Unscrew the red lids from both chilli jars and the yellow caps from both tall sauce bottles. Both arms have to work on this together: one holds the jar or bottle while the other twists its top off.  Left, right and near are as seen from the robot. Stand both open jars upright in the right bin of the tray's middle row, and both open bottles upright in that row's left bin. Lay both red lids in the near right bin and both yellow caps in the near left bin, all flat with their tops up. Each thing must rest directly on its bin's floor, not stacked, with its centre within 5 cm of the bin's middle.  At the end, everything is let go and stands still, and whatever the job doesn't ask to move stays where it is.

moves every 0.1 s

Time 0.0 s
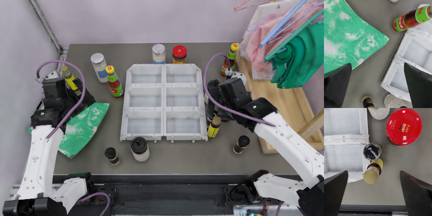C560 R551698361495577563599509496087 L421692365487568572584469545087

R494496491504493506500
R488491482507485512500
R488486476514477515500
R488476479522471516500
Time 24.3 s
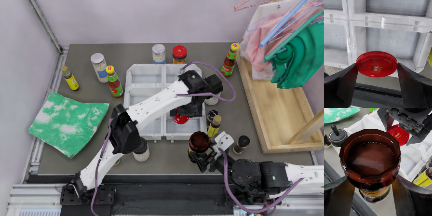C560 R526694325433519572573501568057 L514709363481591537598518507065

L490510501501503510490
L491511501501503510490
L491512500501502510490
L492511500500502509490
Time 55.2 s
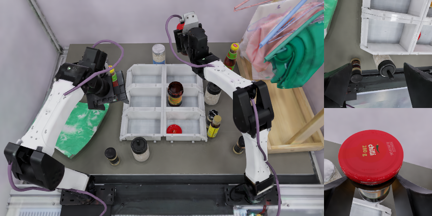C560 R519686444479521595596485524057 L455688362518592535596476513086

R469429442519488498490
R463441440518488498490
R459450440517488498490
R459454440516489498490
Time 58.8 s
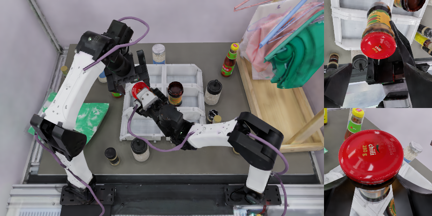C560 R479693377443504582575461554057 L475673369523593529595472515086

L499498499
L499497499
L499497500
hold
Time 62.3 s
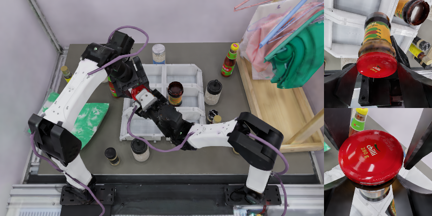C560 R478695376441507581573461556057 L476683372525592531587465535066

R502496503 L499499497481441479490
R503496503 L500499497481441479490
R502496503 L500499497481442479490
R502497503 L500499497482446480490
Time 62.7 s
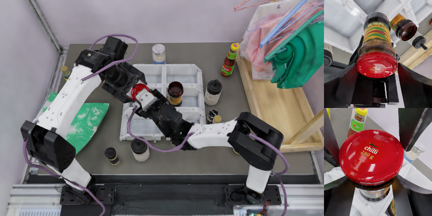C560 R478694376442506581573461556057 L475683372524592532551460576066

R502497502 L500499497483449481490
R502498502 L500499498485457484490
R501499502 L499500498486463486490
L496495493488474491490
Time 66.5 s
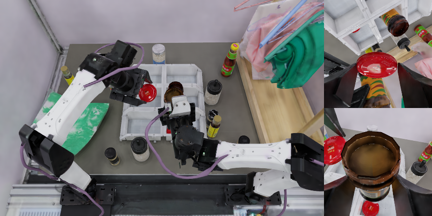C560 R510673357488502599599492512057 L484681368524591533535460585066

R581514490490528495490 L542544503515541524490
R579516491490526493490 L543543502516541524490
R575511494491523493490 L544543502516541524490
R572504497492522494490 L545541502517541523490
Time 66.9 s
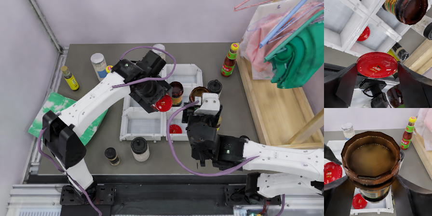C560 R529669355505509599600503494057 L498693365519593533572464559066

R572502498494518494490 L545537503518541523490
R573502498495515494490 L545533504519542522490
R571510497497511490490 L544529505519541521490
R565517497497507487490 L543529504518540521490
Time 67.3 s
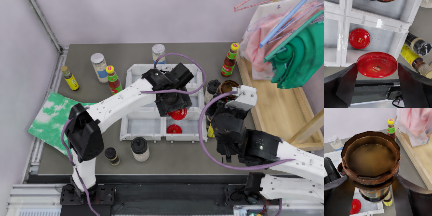C560 R549661354515511598597516483057 L513703364516592537595475520066

R550531498495506483490 L537525504516534518490
R535538501493506480490 L533522503514530516490
R515535503492504481490 L524515502511521511490
R502534504491502483490 L519509502509514507490
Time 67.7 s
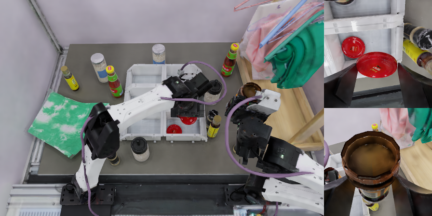C560 R562663354520509598597515478057 L522710363515590540599487491066

R498530504492501485490 L511505503507508505490
R499528503492502486490 L507503505506504503490
R500527503493503486490 L504504506505502503490
R501527503493503486490 L503505505505502503490
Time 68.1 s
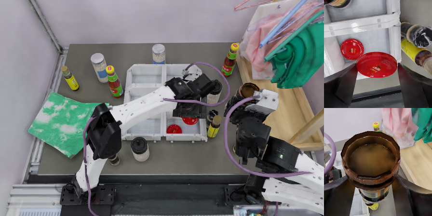C560 R561664354519510598597513480057 L524709363516590541598488487066

R501526502493503486490 L503506504504501502490
R503519501494503489490 L503506504504501502490
R504509500497502493490 L503506503503501502490
R506501499500502498490 L502505501502501502490
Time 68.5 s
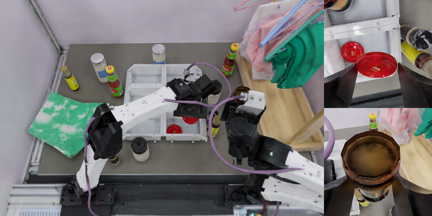C560 R560671355521513597598500479057 L525710364515589544598490485066

R505498499 L500504500
R503498499
R502497499
R502497500
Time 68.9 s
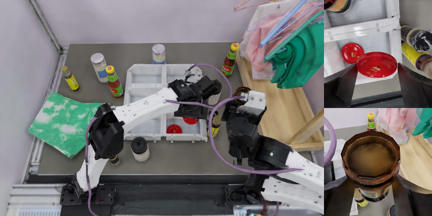C560 R561671354522513597598499478057 L525711364515588545598491485066

R501497500
R500498500
hold
hold
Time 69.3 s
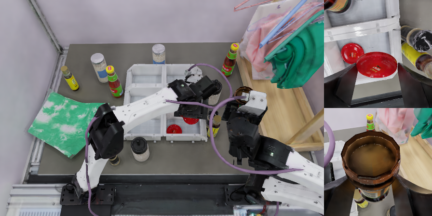C560 R561670354523512597597500477057 L525711364515588545598491485066

hold
hold
hold
L504507503501500499490
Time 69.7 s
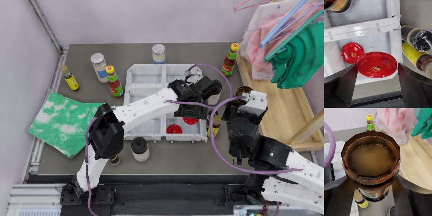C560 R561670355523512597597500477057 L525711364514588544598492485066

L510515506502501497490
L512528508503501496490
L513539509503501496490
L510546508502501498490
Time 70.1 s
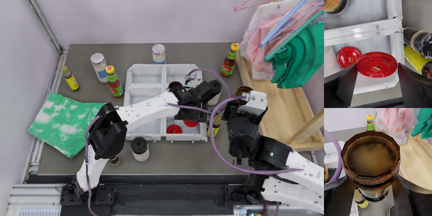C560 R561670355523512597597500477057 L526719364516588545598491484066

L509548508
L506542507501500499490
L503536506500500500490
L502526505500500500490
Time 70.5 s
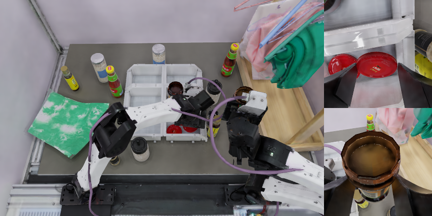C560 R561670355523512597597500477057 L526731364515588545598492484066

L501520504500500501490
L500515502
L500512502
L499509503499500501514
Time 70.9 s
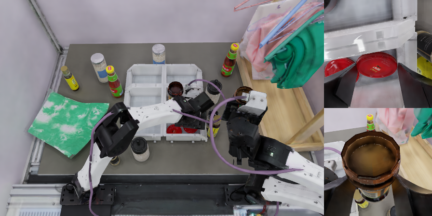C560 R561670354523512597597500477057 L526734364515588545598491484066

L499508503499500501508
L499508503499500501507
L499508501
L500507501
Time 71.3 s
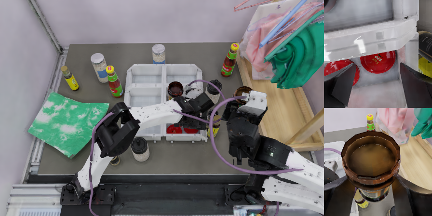C560 R561670354523512597597500477057 L526735364515588544598492483073

L500504501
hold
hold
L501499501
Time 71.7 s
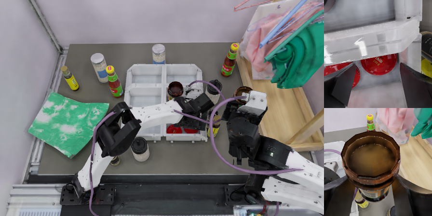C560 R561670354523512597597500477057 L526736365514589544598493483073

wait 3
L498491497499500501500
L494483495499500502500
L493475495499499503500
L494466495
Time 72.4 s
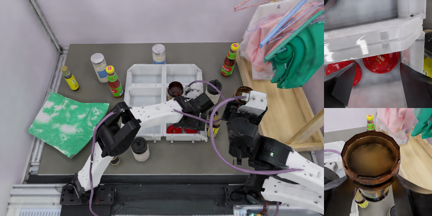C560 R561670354523512597597500477057 L525735364512590543598494483073

L496454496
L495446497501500500500
L490434503506500497500
L485422508511500495500
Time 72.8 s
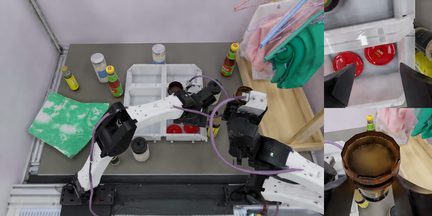C560 R561670354523512597597500477057 L525726364512590543598495483073

R484496509501495501490 L467416517520501493500
R469492519502490503490 L450415525526500493500
R455491533503489503490 L430426529530499495514
R446493545503490503490 L425433534533498496514
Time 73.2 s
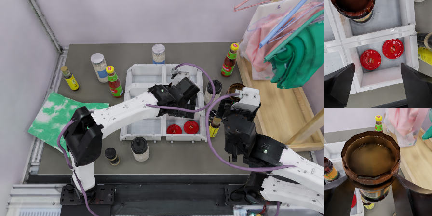C560 R554671359517513598598500482057 L510706368518579559598492481081

R445495552503492504490 L426440535534499496510
R446490554505493507490 L429444533535500497500
R452487553508493511490 L430444533535501496500
R456482553512493515490 L432443531536502496500
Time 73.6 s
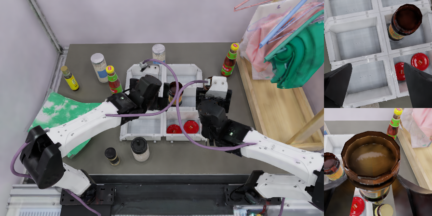C560 R540682373514518597599492488057 L485695376518560578598497481086

R464492550512493514490 L434442532536503496500
R469504548511493512490 L438443531536505495500
R475509542510494510490 L441454535533505496500
R479513537508495508490 L442465538531505497500
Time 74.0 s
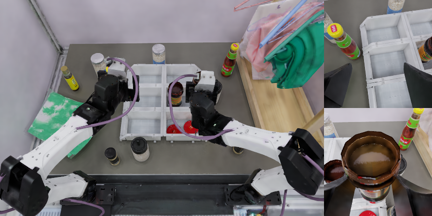C560 R532691385510518598599495491057 L460685385515536592599500484086

R487510527506496506490 L450480537524504498500
R493506519505497504490 L458490534519504499500
R497494513506498505490 L472495524513503499500
R498485510507499506490 L480501517508502499500
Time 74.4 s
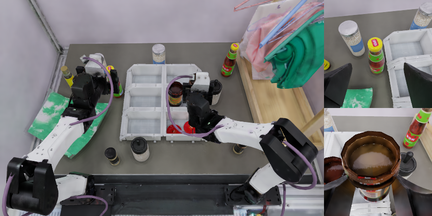C560 R530699389508519598600494493057 L441687394510525596599502489086

R498482508507499506490 L494498507505502499500
R498482508507499506490 L501493504505503499500
R498483507506499505490 L504491502505503499500
R498484507506499505490 L504492501505503499500
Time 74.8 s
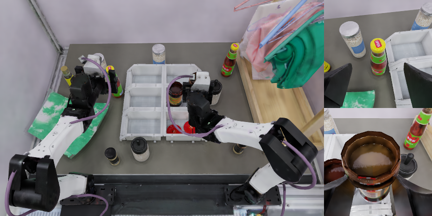C560 R530698389508518598600495493057 L440687395512524596599501487086

R498485506505499505490 L503493501504502499500
R498487505505500504490 L503494500503502499500
R498490503503500503490 L502495500503501499500
R498492502502500502490 L502496500
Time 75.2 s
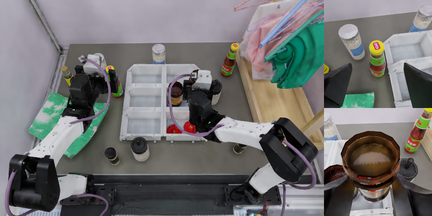C560 R530696391507515599600499493057 L441686396513522597599501486086

R499495501 L501497500
R499496501 L500497500
R499496501 L500498500
R499496501
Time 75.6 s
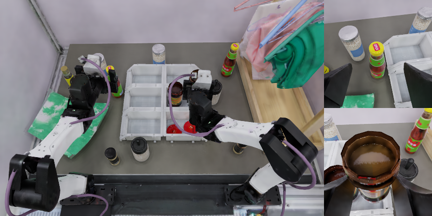C560 R530695391507515599600499493057 L441686396513520597599501486086

R499496501
R499496501
R499496501
R499496501
R499496501
R499497501
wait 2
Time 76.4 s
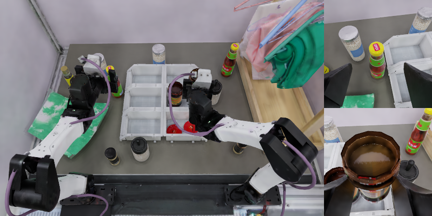C560 R530694391507514599600500493057 L441686396513520597599501486086

hold
hold
hold
hold
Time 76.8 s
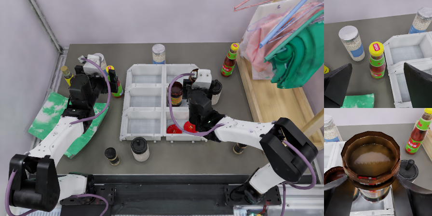C560 R530695391507514599600499493057 L441686396513520597599501486086

hold
R496507500502500502490
R491514501503501503490
R489525502503500504490
R488538501502500503490
R491547497
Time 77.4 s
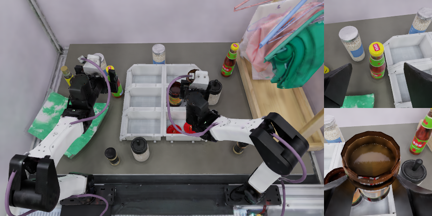C560 R527699393507512599600502493057 L441686396513520597599501486086

R496552493
R501549491500500500490
R502544490499500500490
R503535490
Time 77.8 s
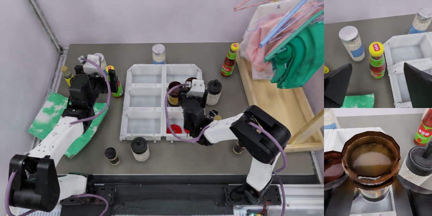C560 R526711393507513599600500493057 L441686396513520597599501486086

R503529490
R503530489499500499490
R504532488497499498490
R504528488497499497490
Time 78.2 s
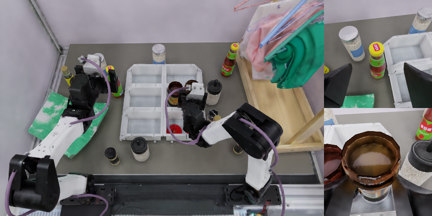C560 R526716393507513599600501492057 L441686396513520597599501486086

R504523487497499498490
R503518488
R503517488
R503517488498499498517
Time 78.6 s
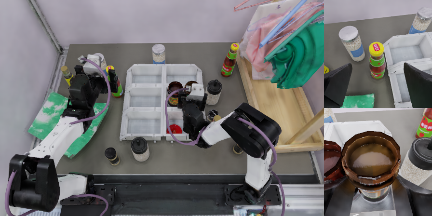C560 R526717393507513599600501493057 L441686396513520597599501486086

R503517488498499498517
R503516490498499498516
R503519492496499496500
R504524493493499493500
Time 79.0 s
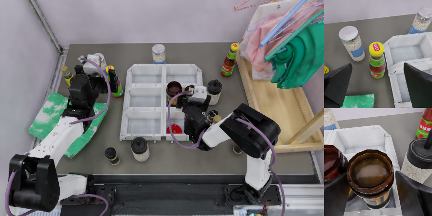C560 R527715392508508599599507492073 L441686396513520597599501486086

R502524494492499493500
R502522494492499492500
R502515495493499493500
R502507496494499493500
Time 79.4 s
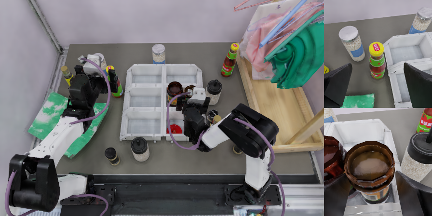C560 R526718390507512599600503492073 L441686396513520597599501486086

R502502498496499495500
R502497500498500497500
R501493501
R501492502
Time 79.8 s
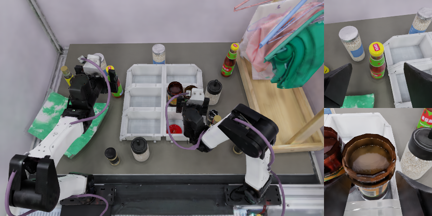C560 R527720390507514599600500493073 L441686396513520597599501486086

R501492502
R501492502
R501493502
R500493502
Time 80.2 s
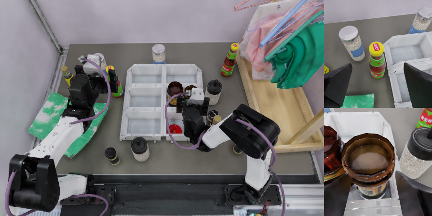C560 R527720389507515599600499493073 L441686396513520597599501486086

R500493502
R499493503
R499494503
R499495503
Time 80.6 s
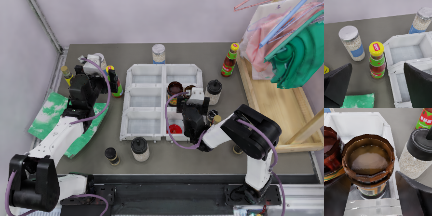C560 R527719389507516599600498493073 L441686396513520597599501486086

R499495503
R499495503
R499495503
R499496502
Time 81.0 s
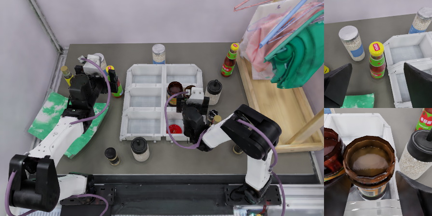C560 R527719390507515599600498493073 L441686396513520597599501486086

R500497501
R500498501
hold
hold
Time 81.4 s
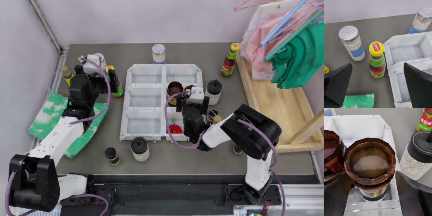C560 R526718390507514599600499493073 L441686396513520597599501486086

hold
hold
hold
R502499494 L501501508505500499500
R504497487500502500500 L502502516510500498500
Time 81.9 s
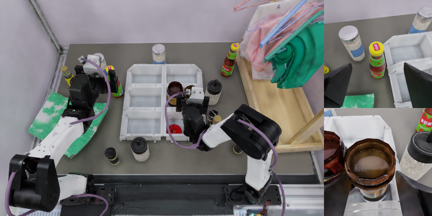C560 R526718390507514599600500493073 L441686396514519597599501486086

R504496480499502499500 L502517524512499498500
R504498473498502498500 L502529530513499498500
R504499468495501496500 L501539529511499498500
R506500467493501493500 L501538527511499498500
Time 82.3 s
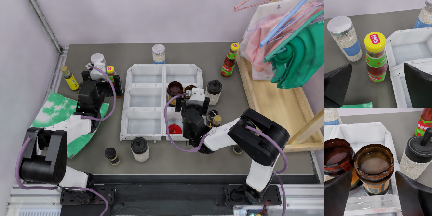C560 R525711385507511599600502493073 L442703402513519597599501486086

R507498467491501493500 L500528524510499498500
R507497467490501492500 L500521522509499498500
R504503465483498498500 L500515519508499498500
R501507464478496504500 L501514519507499498500
